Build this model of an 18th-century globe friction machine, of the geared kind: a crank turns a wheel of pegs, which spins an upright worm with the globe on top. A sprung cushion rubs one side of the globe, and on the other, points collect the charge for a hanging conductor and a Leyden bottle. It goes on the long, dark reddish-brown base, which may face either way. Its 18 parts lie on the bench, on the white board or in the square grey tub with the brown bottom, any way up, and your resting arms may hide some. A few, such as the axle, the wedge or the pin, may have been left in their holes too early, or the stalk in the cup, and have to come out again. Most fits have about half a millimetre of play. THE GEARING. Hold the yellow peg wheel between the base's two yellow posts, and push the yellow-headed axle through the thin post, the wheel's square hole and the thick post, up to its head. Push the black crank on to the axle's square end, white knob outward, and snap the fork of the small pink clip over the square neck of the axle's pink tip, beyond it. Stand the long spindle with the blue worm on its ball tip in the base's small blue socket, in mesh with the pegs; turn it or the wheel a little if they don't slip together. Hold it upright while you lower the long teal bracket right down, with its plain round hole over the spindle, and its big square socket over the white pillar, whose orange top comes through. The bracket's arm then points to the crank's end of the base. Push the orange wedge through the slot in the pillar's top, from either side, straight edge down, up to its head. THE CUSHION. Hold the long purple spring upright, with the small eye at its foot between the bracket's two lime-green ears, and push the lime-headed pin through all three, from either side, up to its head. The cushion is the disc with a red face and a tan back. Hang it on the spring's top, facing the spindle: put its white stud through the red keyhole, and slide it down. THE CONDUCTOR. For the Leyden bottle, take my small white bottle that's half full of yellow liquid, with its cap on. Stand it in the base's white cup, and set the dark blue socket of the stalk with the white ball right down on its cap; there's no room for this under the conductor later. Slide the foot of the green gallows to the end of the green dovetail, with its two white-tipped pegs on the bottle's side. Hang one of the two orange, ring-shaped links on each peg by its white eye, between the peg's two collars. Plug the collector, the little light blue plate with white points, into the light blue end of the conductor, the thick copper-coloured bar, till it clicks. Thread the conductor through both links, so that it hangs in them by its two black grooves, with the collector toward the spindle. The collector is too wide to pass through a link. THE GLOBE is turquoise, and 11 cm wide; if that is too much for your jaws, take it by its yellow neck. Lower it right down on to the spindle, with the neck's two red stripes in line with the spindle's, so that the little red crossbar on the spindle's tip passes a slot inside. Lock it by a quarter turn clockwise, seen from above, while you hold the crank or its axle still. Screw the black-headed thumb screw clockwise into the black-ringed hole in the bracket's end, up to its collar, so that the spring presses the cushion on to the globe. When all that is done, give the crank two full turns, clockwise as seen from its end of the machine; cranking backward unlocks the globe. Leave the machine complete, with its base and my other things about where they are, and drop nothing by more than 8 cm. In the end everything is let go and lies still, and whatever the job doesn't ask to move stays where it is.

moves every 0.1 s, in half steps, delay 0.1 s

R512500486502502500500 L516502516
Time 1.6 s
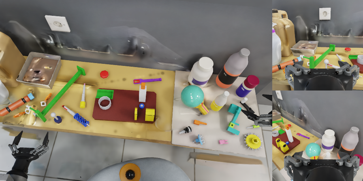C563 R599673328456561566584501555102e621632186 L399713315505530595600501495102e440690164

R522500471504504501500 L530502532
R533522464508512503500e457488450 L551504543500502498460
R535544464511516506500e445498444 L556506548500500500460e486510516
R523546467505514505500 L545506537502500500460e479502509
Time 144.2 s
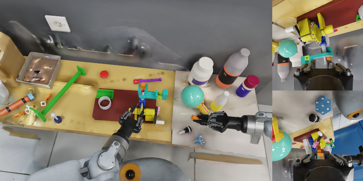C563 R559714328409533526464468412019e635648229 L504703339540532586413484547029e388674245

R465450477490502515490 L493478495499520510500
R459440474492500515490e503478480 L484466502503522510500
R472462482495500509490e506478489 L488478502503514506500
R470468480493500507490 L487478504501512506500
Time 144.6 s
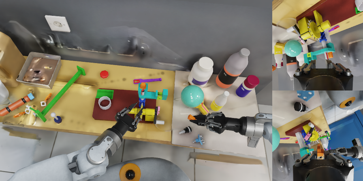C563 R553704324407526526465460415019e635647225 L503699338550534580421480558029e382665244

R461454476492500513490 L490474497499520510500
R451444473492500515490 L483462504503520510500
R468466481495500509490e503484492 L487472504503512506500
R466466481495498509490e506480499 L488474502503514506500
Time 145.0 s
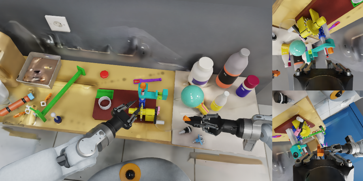C563 R546696320405520525469453418019e635646221 L502694337558537573431476568029e377657244

R457460478490496511490 L488470496501520510500
R445450474492496513490 L479460505502520512500
R464468483497498510490 L485472506503512506500
R450458481492496513490e506486513 L481464507503516508500
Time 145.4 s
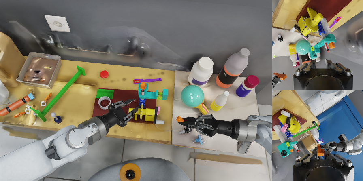C563 R538688316404513523474446420019e635643221 L501688336565541564442471577029e374649243

R425440475485494520490e512478530 L482450496500530514500
R405432473485486520490 L469430508506532517500
R404436481483484520490 L469428506508532517500
R405432499483480520490e521446638 L471428504506530517500
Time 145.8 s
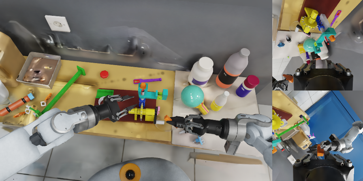C563 R523676314402502518485436425019e637638231 L498678333574547548465467587029e371639244

R406432509483476518490e513394698 L473424504506530517500
R414442522484470512490 L473422502506532517500
R412456522479464509490e442726524 L476420501508532517500
R437468530481466503490e432872422 L476420501507530519500e511464536
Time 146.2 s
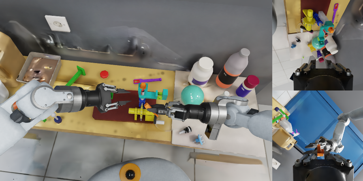C563 R506661317401489502506427432019e636617268 L494664331577556529492462592029e371629248

R451450548477470509490e411940397 L478422499505530519500e516464543
R460446553479470509490e398932407 L484424500506530517500
R469448548482480512490e397916397 L485436504506526515500
R484460542486488512490e403890384 L491464507505512507500
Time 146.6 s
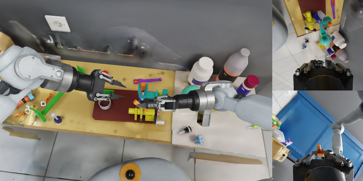C563 R498657320401488488516422440019e632625277 L491650328574566513520461590029e374622255

R495472534488496511490e408860376 L495486509
R506482531491502507490e415826373 L495498503
R516488528493506505490e418788376 L497500504
R526492532495510505490e425742383 L497500504
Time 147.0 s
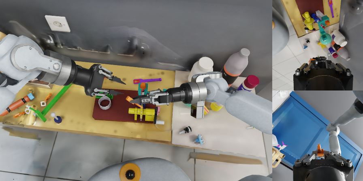C563 R492654320403486479524421444019e629645276 L491647328573567512523459588029e375619258

R539498540493516505490e440686393 L498498502
R547504543494520503490e460620410
R536506531495516503490e483554445
R513500510498506502490
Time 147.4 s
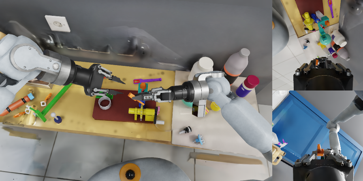C563 R496653324403484484522420444019e621670264 L490647329573567512523459588029e375619258

hold
hold
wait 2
R500498500498494500490 L494492497501506506500
R500496502498490498490 L491482495501512510500
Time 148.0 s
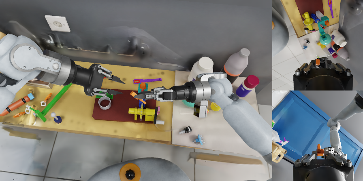C563 R497653324403483485523420445019e621670263 L490647328573568511524459588029e375619258

R499500508499494496490e517456535 L499480496502520512500
R499500504e519460523 L505484497504522517500
R500504500 L506492499503514510500e517460523
L504492501501510508500e514458514
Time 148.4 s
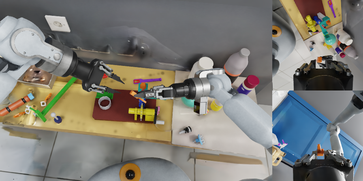C563 R496653325403484482523419447019e624664268 L490643327567574504538461583029e379613264

Re512468514 L498496500501512510500
Re518458517 L504490499501512510500
R500504500 L502492498501510508500
L502496498501508506500e512462502
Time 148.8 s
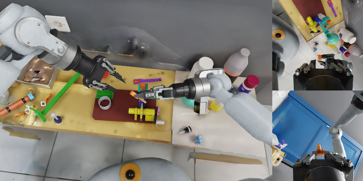C563 R496653325403485481523419447019e626660270 L490641327563578499547463580029e382607267

Re512466514 L504502501501508506500e514454502
Re516458516 L504508501501510510500
R502504500 L506508497499510508500
L504504499499506504500
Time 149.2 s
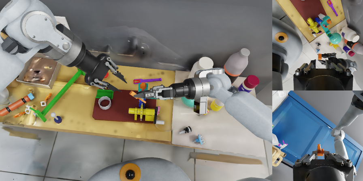C563 R496653325403485481523419447019e627656271 L491641326559581496554464576029e384600268

Le506482499
Le504484499
L500504500
L502504500
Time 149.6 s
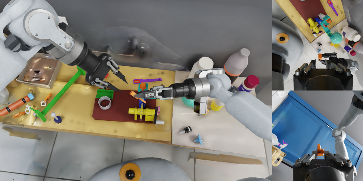C563 R496653325403484482523419447019e627655272 L491641326558581495556465575029e385598268

hold
hold
hold
L508512497
L517524496
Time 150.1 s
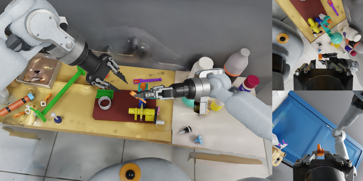C563 R496653325403484482523419447019e627655272 L492642326558581495556465575029e386598269

L521532493498502500500
L519532493e509486505
L511522495e508476499
L506518497
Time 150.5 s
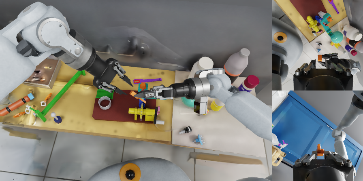C563 R496653325403484482523419447019e627655272 L496647326559581494556465575029e387598270

L510516497
L511518495
L506514497
L506512497e506482499
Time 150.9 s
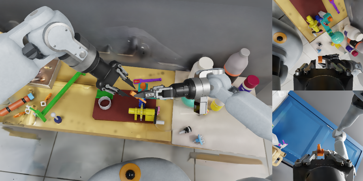C563 R496653325403484482523419447019e627655272 L497649326559581494556465575029e387597270

L508512497e508478499
L506514497
L506514497
L505510497
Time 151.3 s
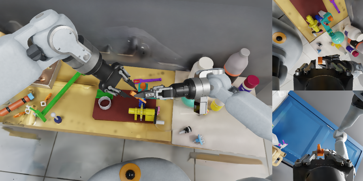C563 R496653325403484482523419447019e627655272 L499651326559581494556465575029e388594270

L503508496500502500471
L500504498500502500471
L500504498500500500482e504492501
L502502498500500500488e504490499
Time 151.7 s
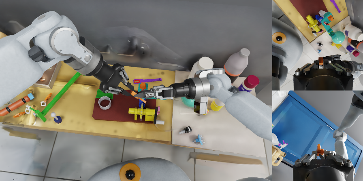C563 R496653325403484482523419447019e627655272 L499652325559581494556465575013e388595270

L500502498500500502488
L500502498500500502488
hold
hold
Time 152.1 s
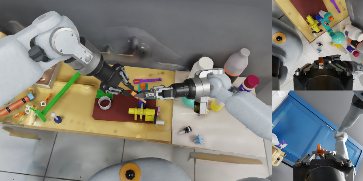C563 R496653325403484482523419447019e627655272 L499652325558581494556465575013e389593270

hold
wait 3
R500500500500500502514
R500500500500500502513
R500500500500500500511
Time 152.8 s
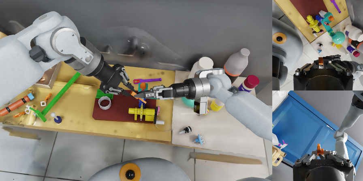C563 R496653325403484482524419447024e627655272 L499653325558581494557466575013e389593270

L499496504
L499496504
L499498504
hold
R516502504
R529506508
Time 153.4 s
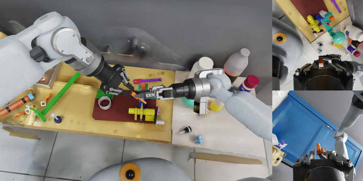C563 R497652325403484481524419447031e628654271 L499653325558581494557466575013e389593270

R543510512
R547510513e517464496
R548512515e516462498
R546512515
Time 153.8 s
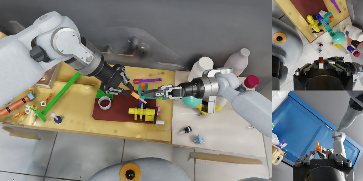C563 R505653326403484481524419447031e630650270 L499653325558581494556466575013e389593270

R535520525 L492510513e504492499
R523528538 L484520526498500498490e506496503
R497536550503500492500 L481536534491494495490
R478538558508498483500 L485546536483490492490
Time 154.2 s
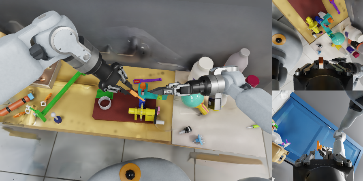C563 R511658331403486481522419446031e629649272 L498655329559580493556465575013e389593271

R475522547508496485500e475504551 L490542529485490494490
R475518551508498485500e477490551 L490544529487490494490
R470528556509500481500 L491550533485490490490
R467528562511500479500 L487560537481488489490
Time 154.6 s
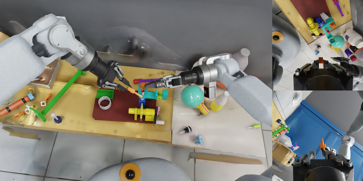C563 R506665341402500479513419442031e624651281 L496663335565575490548470582013e390599274

R478516541508500487500 L490542525489492494490
R482510546506504487500e485474536 L490542525489492494490
R482522556507506479500e484466544 L492552531485490492490
R482520560510504475500 L487564537483488492490
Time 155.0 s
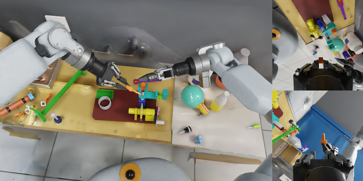C563 R501670351403513480502421438031e619650290 L494672342570570487541475588013e391606278

R484514560508504475500 L485562536483488492490
R488512561507506477500 L485560538483486492490
R492512557508508475500 L484562540485486492490
R495508552508508475500e487422537 L484560540485486492490
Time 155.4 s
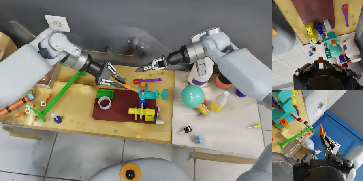C563 R498674363406531486486426435031e615641298 L491684350576563486531483594013e394616282

R497508550508508475500 L486560542485486492490
R499508550508508475500 L486560542485486492490
R498506546506508475500e476414531 L491556539487484490490
R498504542504508474500e474412527 L495550538489484492490e526534518
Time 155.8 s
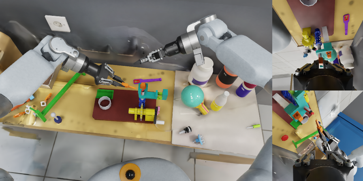C563 R498676373412547493469432434031e612627305 L488695358581557488520491598013e399625287

R503504537505508477500 L498540530491488493490e528526518
R502502527504506484500 L497530520492494497490
R501502522502506484500 L500528512492492497490
R499504524503508480500 L511522510495492495490
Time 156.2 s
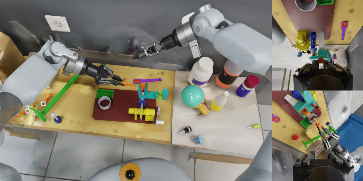C563 R498677379419559499456438435031e608614308 L488702364585552492512497599013e403631289

R499502524503508480500 L512520504495494495490
R500502516502506484500 L511514506496494497490
R501502510501502490500 L508508503
R499500508501504490500 L506502499
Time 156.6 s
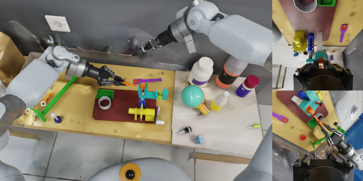C563 R497678384426567504446445436031e603604311 L489706366586550494507499600013e404634289

R500502512502506486500e473452504 L505500497
R499500508502504486500e469448506 L505500497
R499502510502506484500 L505500497
R501504508502504488500 L505500497
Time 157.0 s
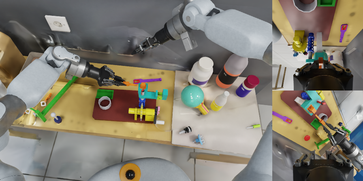C563 R497678386433573507439450439031e598596312 L489706366586550495507499600013e404634289

R498500502500504488500e469456502
R502502502499508482500e458438500
R502500502502504486500
hold
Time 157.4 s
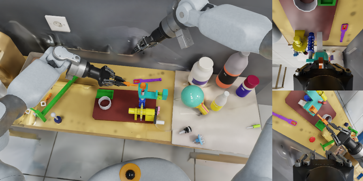C563 R497678387440579510432456442031e593589312 L490706365587550494507500600013e404634289

R504502501
hold
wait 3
L506500501
L512500500498500498490
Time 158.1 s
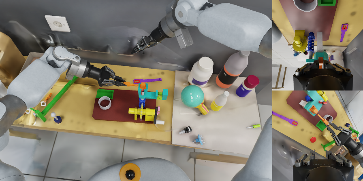C563 R497678387441580510431457442031e592587312 L490706365587550494507500600013e404635289

L514500498
L512502498500498498490
L506498501
hold
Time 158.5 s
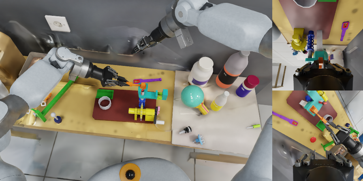C563 R497678387441580510431457442031e592587312 L493706365587549494506500600013e405635290

L494500501
L496500501
L496500501
hold
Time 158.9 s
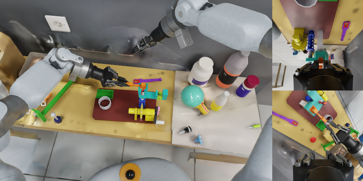C563 R497678387441580510431457442031e592587312 L493706365587548495506500600013e405635290

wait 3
L502500500
hold
L506500499
L510500499
L512500498
L514500498
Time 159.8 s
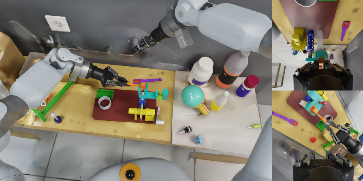C563 R497678387441580510431457442031e592587312 L494706365587548495506500600013e404635289

L514500498
L516500498
L516500498
L516500498
L514500498
L514500498
L516500498
L516500498
L514500498
L514500498
L516500498
L516500498
L514500498
L514500498
L516500498
L510500499
L504500501
L502500500
